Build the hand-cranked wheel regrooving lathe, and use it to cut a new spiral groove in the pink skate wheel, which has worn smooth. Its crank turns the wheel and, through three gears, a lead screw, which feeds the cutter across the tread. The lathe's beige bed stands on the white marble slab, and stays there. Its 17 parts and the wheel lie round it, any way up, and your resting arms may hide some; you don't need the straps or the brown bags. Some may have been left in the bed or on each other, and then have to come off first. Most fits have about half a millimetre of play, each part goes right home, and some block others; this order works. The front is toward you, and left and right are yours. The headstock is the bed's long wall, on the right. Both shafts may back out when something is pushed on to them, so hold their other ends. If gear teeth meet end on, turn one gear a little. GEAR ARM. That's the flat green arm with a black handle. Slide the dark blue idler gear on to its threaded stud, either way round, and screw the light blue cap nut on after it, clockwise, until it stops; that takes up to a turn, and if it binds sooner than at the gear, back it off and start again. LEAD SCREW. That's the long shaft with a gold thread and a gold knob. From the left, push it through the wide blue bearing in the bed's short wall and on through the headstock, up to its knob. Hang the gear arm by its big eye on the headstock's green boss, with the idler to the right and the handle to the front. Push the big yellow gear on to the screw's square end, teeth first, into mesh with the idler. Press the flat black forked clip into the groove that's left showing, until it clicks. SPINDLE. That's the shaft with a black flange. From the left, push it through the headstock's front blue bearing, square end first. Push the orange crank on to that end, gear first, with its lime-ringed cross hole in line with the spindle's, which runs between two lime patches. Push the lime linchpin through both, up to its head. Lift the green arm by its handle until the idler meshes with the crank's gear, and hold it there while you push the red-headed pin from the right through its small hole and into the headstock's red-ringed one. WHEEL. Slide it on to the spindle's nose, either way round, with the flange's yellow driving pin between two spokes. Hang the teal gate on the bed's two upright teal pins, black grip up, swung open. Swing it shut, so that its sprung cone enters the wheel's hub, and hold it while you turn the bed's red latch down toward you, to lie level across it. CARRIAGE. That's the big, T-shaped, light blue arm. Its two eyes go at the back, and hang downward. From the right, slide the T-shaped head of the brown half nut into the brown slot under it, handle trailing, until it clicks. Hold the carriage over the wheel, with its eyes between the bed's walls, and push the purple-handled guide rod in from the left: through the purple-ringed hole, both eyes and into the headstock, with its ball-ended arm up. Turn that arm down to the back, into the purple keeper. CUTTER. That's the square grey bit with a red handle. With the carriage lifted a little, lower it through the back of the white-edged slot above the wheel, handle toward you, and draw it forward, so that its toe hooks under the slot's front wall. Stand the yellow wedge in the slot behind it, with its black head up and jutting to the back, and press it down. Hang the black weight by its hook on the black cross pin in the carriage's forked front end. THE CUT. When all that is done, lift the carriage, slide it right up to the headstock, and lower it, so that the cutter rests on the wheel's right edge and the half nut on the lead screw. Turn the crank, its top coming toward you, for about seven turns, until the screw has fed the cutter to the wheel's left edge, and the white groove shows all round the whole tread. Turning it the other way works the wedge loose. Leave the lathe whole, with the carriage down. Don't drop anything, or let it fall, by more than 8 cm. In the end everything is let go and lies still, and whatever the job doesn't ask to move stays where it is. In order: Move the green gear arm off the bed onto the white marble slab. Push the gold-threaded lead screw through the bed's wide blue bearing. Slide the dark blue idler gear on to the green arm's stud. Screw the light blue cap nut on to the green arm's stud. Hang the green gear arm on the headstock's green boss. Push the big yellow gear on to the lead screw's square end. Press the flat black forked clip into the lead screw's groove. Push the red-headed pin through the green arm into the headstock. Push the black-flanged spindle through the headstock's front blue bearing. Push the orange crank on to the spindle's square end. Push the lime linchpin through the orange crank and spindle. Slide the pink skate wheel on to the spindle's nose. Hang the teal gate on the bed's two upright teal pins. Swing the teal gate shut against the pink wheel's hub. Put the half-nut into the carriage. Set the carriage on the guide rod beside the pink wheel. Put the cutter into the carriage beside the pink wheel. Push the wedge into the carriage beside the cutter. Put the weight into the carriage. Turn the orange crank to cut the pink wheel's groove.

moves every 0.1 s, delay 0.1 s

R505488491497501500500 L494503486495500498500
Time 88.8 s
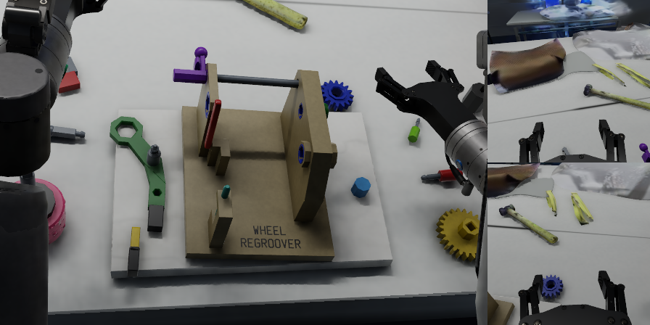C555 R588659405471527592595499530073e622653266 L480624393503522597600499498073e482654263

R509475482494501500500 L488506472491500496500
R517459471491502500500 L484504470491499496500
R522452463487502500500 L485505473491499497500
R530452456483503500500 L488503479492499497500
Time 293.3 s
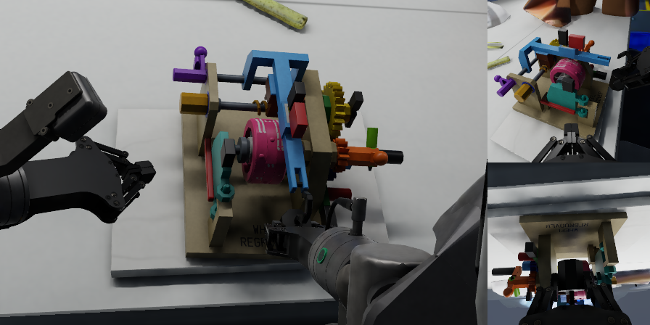C555 R546659339495577564400500492032e601558330 L509650347582534546549500413000e425585253

hold
R500500503
R499501507501500500490
R499501508e493491496
R500501506e492488495
R500499507
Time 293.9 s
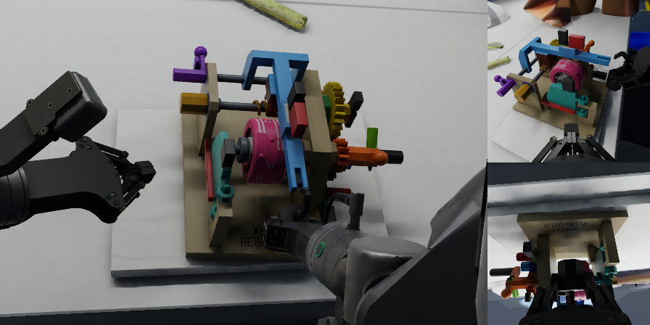C555 R546660341494577564400500492032e600556329 L509650347582534546549500413000e425585253

R500500506
R501501506
R501500507
R501500505e498495498
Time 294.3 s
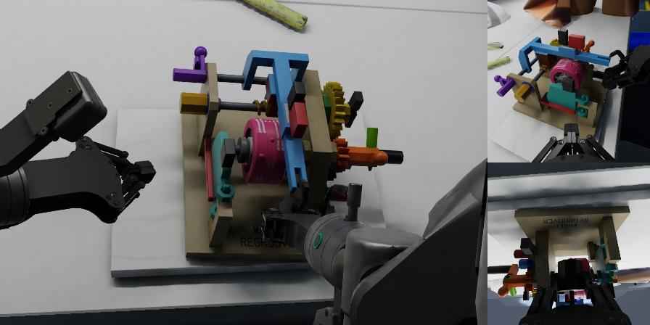C555 R545659343494576565400500491032e600555328 L509650347582534546549500413000e425585253

R501501502e497495497
R500500502
hold
hold
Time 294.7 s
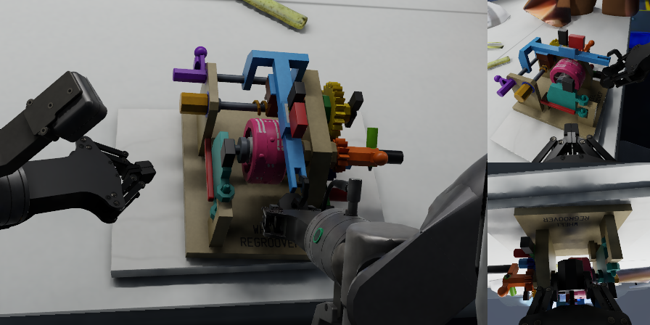C555 R545659344495576565400500492032e600553328 L509650347582534546549500413000e425585253

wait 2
R501500503
R500500505
R500502505
R500505504
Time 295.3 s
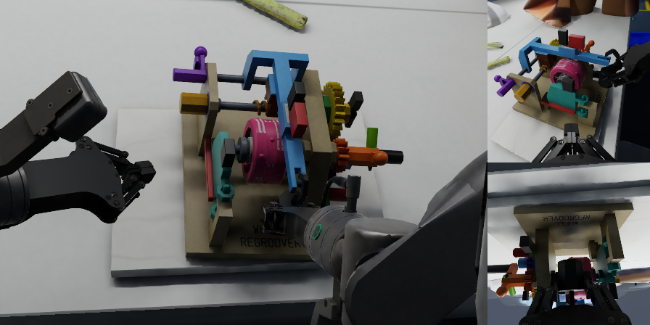C555 R545660345495576565400500491032e600554328 L509650347582534546549500413000e425585253

R501507502
R500507501
R500507502
R499507503
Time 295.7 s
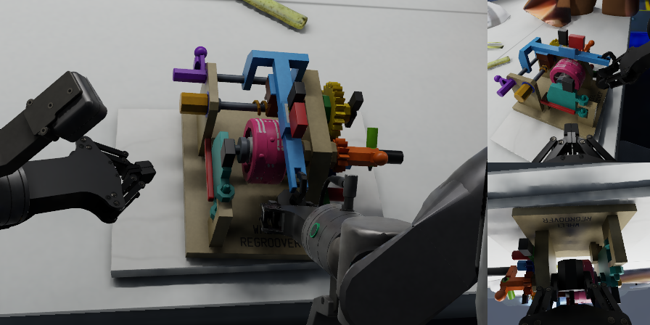C555 R546662346495576565400500492032e600555328 L509650347582534546549500413000e425585253

R500505502
R500502500
hold
hold
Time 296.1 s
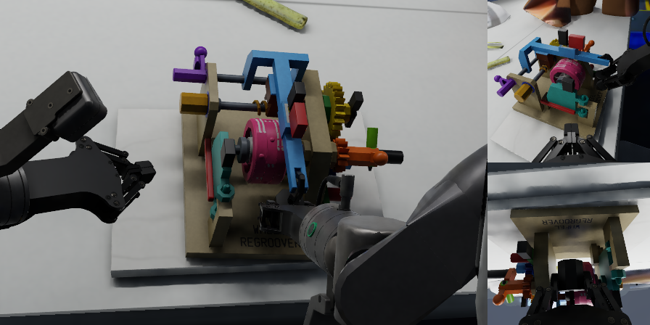C555 R545663347495576565400500492032e599556329 L509650347582534546549500413000e425585253

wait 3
R500501499500500500516
R500501499500500500516
R500500499500500500515
hold
R501495494
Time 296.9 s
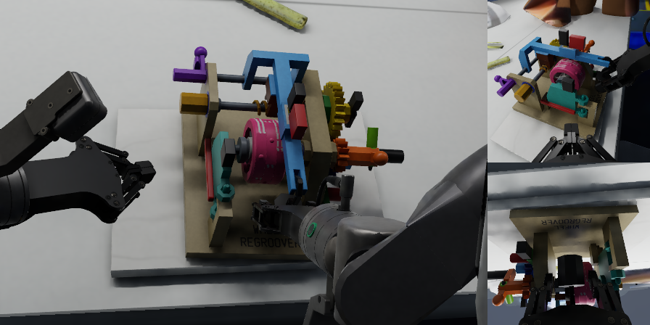C555 R545663347494576565400500492047e599555329 L509650347582534546549500413000e425585253

R501489490
R500484487501499500500
R501482485502498499500
R498474493495503508490
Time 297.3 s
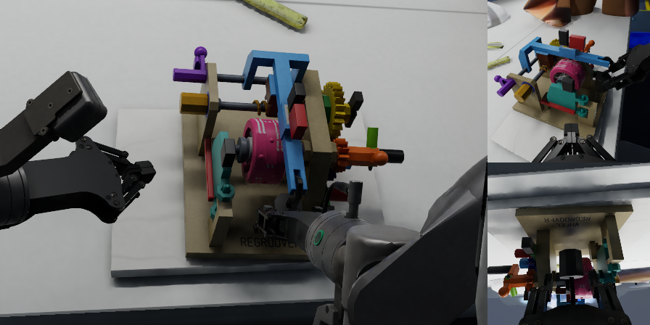C555 R546659343495576565400501491047e602553328 L509650347582534546549500413000e425585253

R494465502489508517490
R498460514485514525493e585499494
R504462517483516528500e591511486
R520477524481519527500
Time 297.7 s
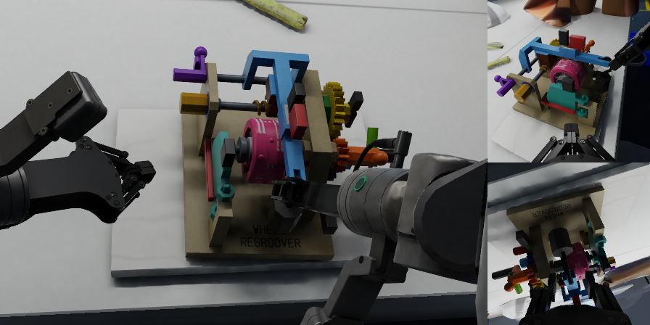C555 R545647343482583553403476506038e624553325 L509650347582534546549500413000e425585253

R532495524477520525500
R545513526475523526500
R552521528476525527500
R560526532480527527500
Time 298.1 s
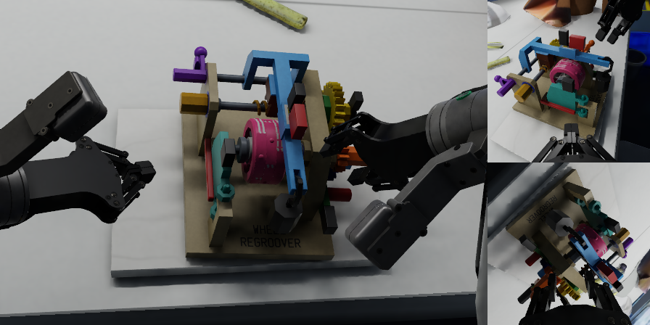C555 R558645352462586533424450542038e657566312 L509650347582534546549500413000e425585253

R563525537485528527500
R557531536490527527500
R551538534494526527500
R532541523496519523500
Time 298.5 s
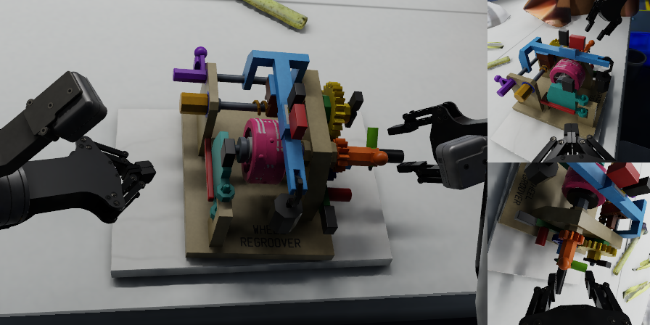C555 R579654367440571536469438572038e674579293 L509650347582534546549500413000e425585253

R518540515497513518500
R505524505498506510500
R504513500498502502500e500508500
Re501505498
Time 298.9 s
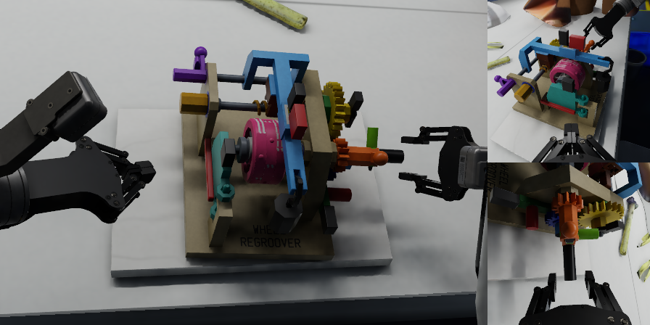C555 R585666372432559544494436577038e675584291 L509650347582534546549500413000e425585253

R502501501
R502501501
R502500501
hold
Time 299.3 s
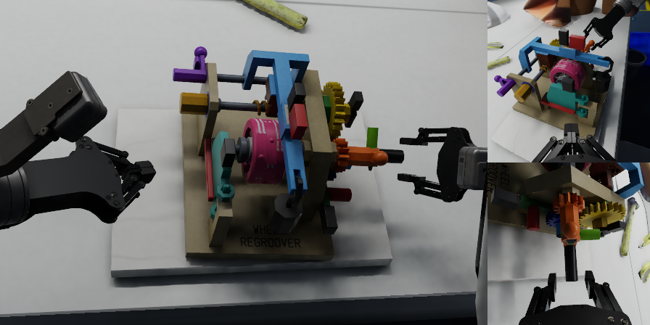C555 R585666372432559544494436577038e675585291 L509650347582534546549500413000e425585253

hold
hold
hold
hold
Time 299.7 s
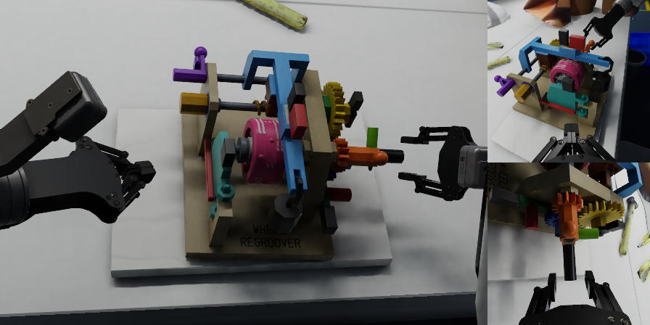C555 R585666372432559544495436577038e675585292 L509650347582534546549500413000e425585253

hold
R494506504
R488511508
R485511508
R488511506
R493506503500500500462
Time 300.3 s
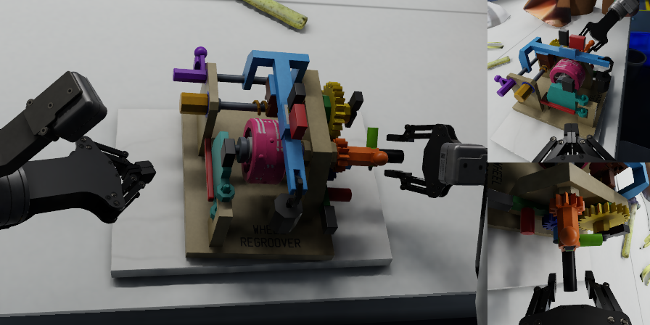C555 R581669375432559544495436577038e673586296 L509650347582534546549500413000e425585253

R497503500500500500462
R499500500500500500474
R499500499500500500484
R499500500500500500484
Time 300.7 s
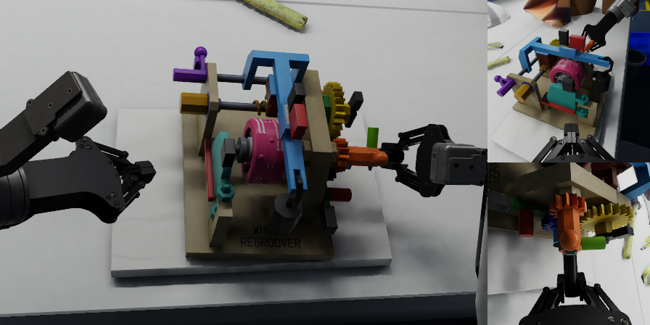C555 R580670376432559544495436577017e672587298 L509650347582534546549500413000e425585253

R499500500500499500484
R498494504
R498488509
R498482511
R498478510
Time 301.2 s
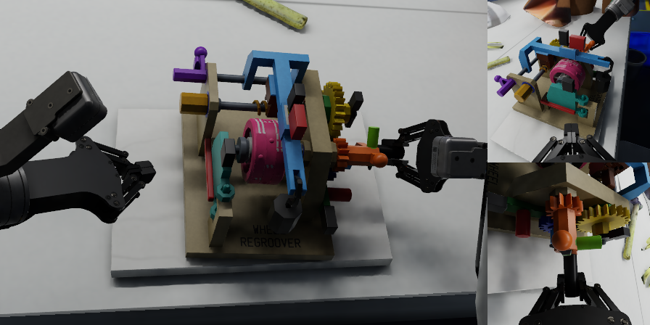C555 R580669377433560543494437577017e671586298 L509650347582534546549500413000e425585253

R499478505
R499479501
R499482497
R500483495
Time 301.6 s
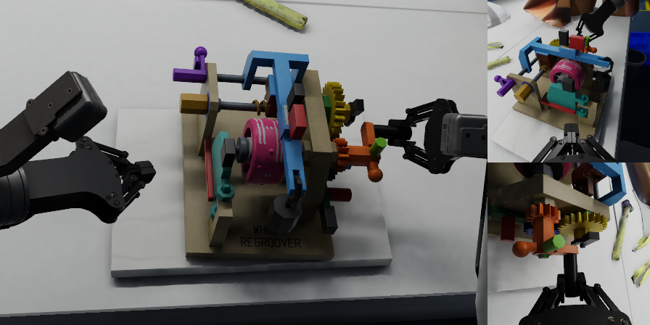C555 R580661379432559544494436577017e672584296 L509650347582534546549500413000e425585253

R500485493
R500487491
R500489490
R500491489
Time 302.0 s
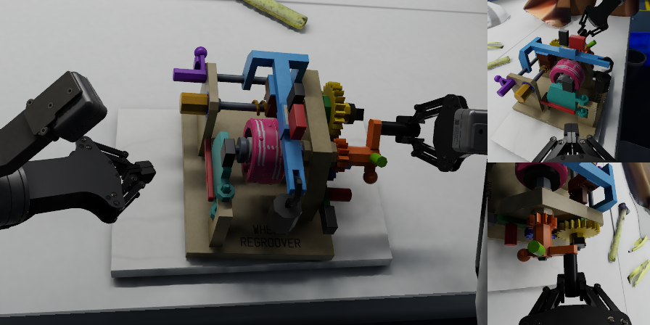C555 R580657376432559544494436577017e674583293 L509650347582534546549500413000e425585253

R500492488
R500494488
R500496487
R500497487
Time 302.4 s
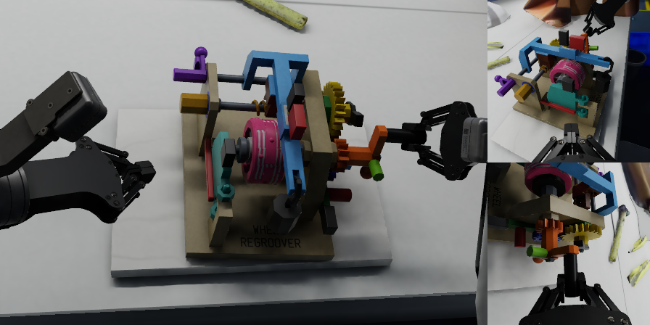C555 R580654371432559544494436577017e676583288 L509650347582534546549500413000e425585253

R500500488
R500501488
R501503488
R501505488
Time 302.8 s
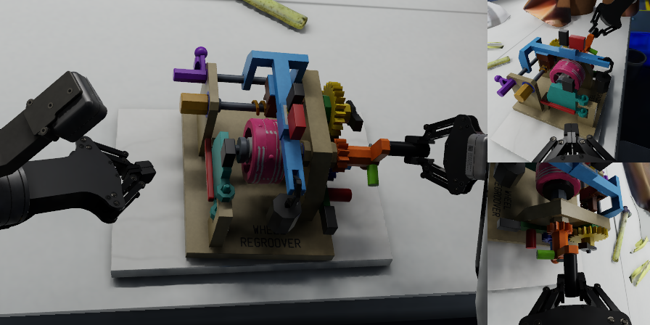C555 R581655366432559544494436577017e677583285 L509650347582534546549500413000e425585253

R500506490
R500508490
R500510490
R500513489
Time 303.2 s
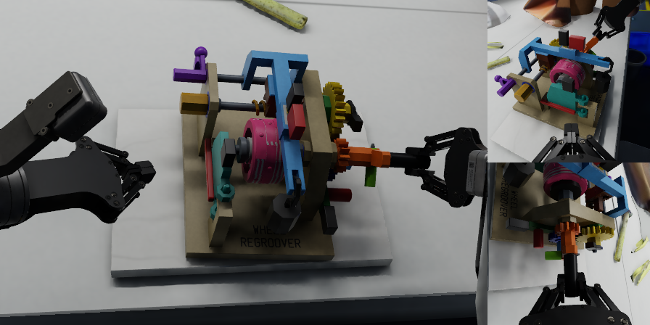C555 R581657364432558545494435576017e678583283 L509650347582534546549500413000e425585253

R500514491
R499516491
R499520491
R499525491497499499490
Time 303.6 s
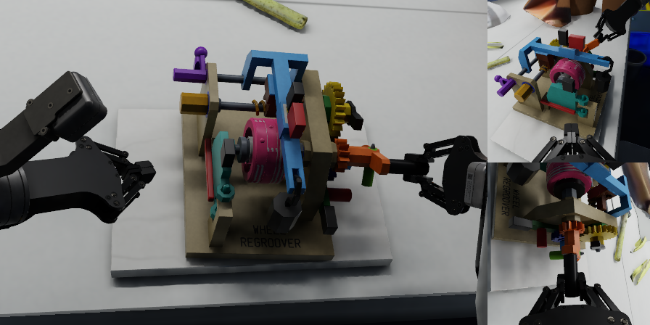C555 R581658363432556546496433574017e678583283 L509650347582534546549500413000e425585253

R499529493496499499490
R499520501
R499514505
R498513507
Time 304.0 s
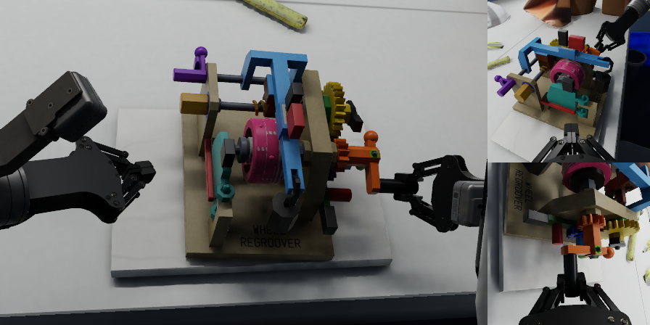C555 R581667362432559544494436577017e677585287 L509650347582534546549500413000e425585253

R498512510
R498510512e495509510
R498507515e495509510
R498505517
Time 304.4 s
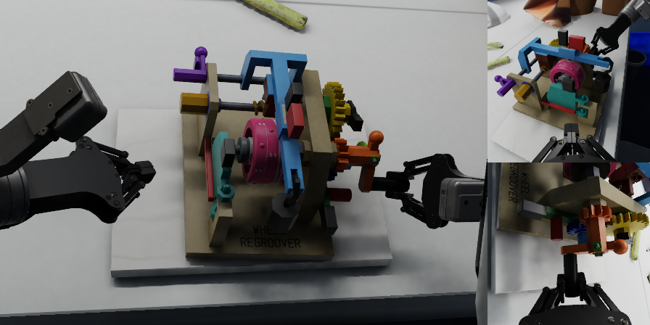C555 R581671366432559544494436577017e675587292 L509650347582534546549500413000e425585253

R498501519
R498498520
R498493519
R498489519
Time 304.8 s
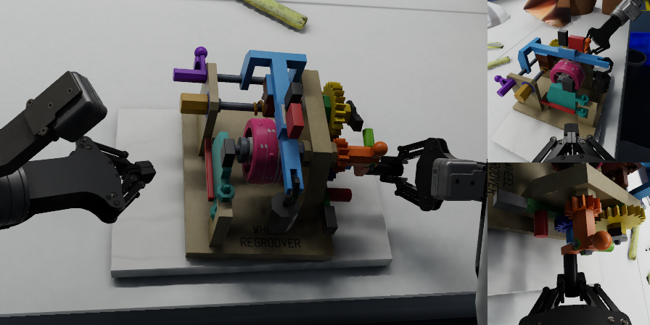C555 R580672373432559543494437577017e673588296 L509650347582534546549500413000e425585253

R498484516
R498481515
R498478511
R498477508
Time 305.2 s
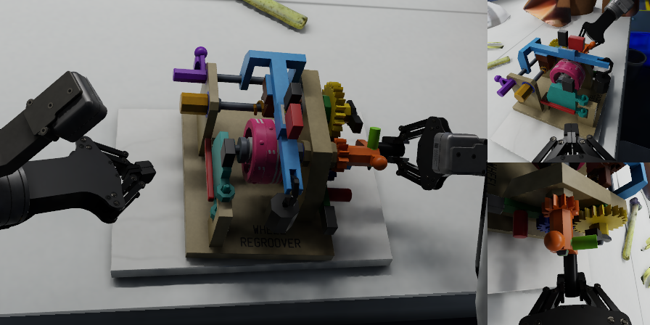C555 R580668377432560543494437578017e672587297 L509650347582534546549500413000e425585253

R499478503
R499480498
R499487498
R499494499
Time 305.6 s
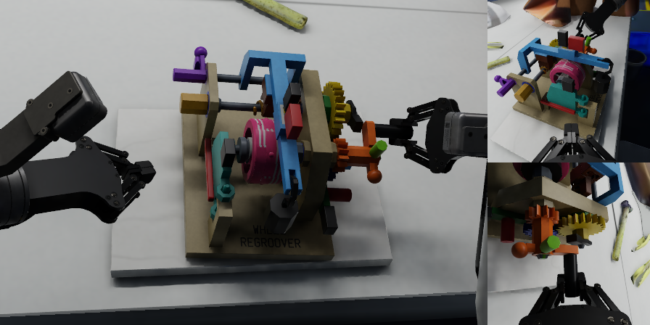C555 R580661378432559544494436577017e673586295 L509650347582534546549500413000e425585253

R499498500
R499498500
R499498500
R499498500
R499498500
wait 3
R500494497
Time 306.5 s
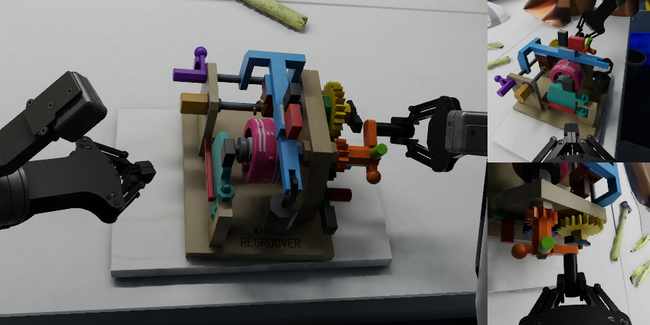C555 R580660378432559544494436577017e673585295 L509650347582534546549500413000e425585253

R500489495
R500488492
R500489491
R500492490
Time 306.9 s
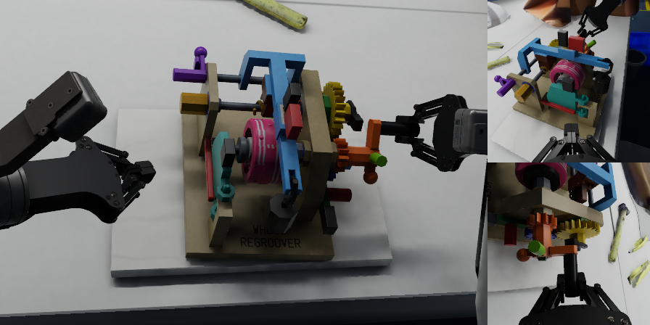C555 R580656376432559544494436577017e675585292 L509650347582534546549500413000e425585253

R501493489
R501495489
R501496489
R501499489
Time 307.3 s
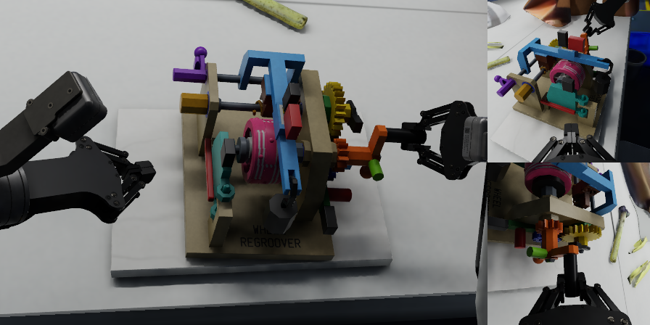C555 R580654371432559543494436577017e676584288 L509650347582534546549500413000e425585253

R501500489
R501502489
R501503489
R501505489
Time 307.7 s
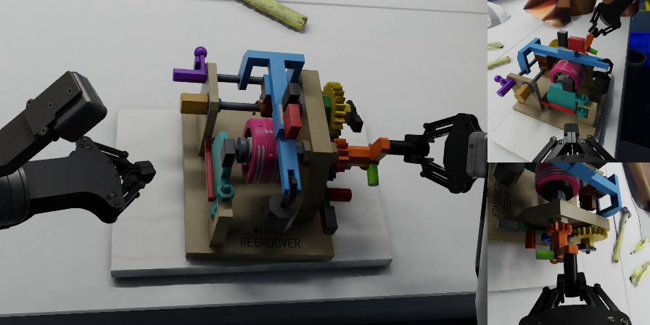C555 R581655367432559544494436577017e677584285 L509650347582534546549500413000e425585253

R501506489
R501508490
R501510490
R500513489
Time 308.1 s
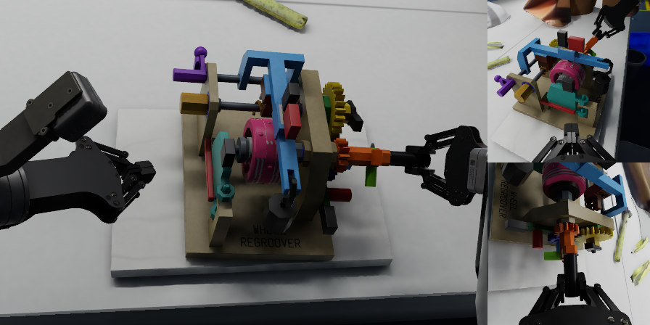C555 R581656364432558545495435576017e678584283 L509650347582534546549500413000e425585253

R500516489
R501518490
R501519492
R501519496
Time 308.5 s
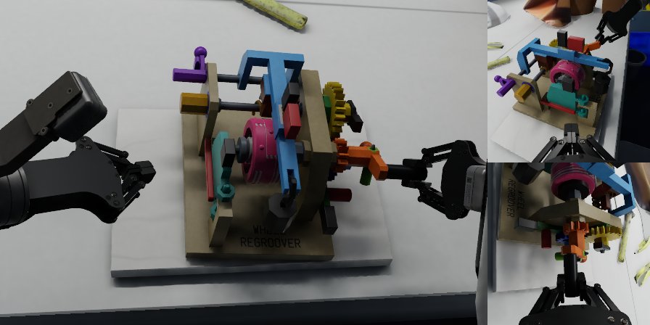C555 R581660362431558545495435576017e678584283 L509650347582534546549500413000e425585253

R500519498
R500518501
R500517503
R499515506
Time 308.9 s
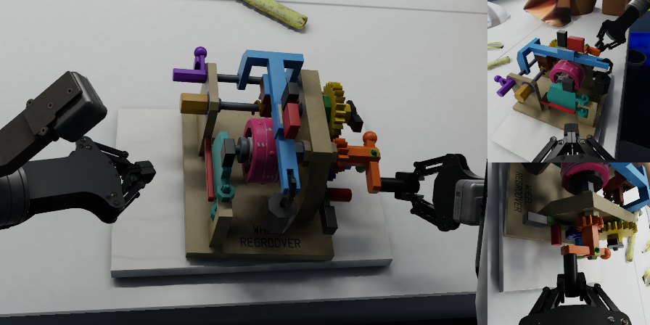C555 R581666361432558544494436577017e677585286 L509650347582534546549500413000e425585253

R499514509
R499512512
R499511514
R498507517
